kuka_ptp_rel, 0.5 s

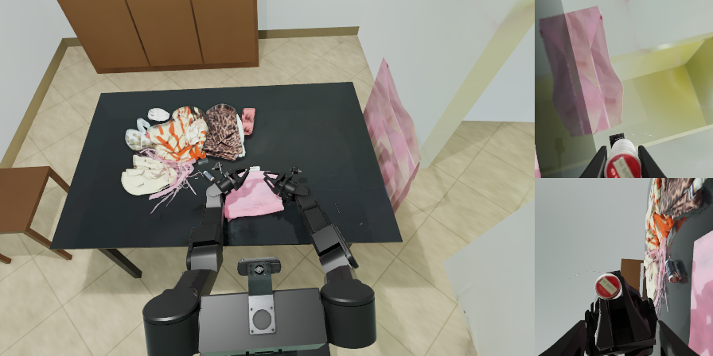R joints -35 11 28 -52 -113 13 41, 604 -49 111, 57 82 3, 6 -1 -100, 45. L joints 42 4 5 30 84 -34 -54, 637 29 122, 55 -82 15, -26 0 97, 19. Camera -121 -8 1211, 55 -3 -84, -7 -100 0

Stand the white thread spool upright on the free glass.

R: PTP_REL {A1 -2.78, A2 -2.97, A3 0.46, A4 5.35, A5 1.02, A6 1.92, A7 -0.30}
R: GRIP(45.9)
L: GRIP(11.7)
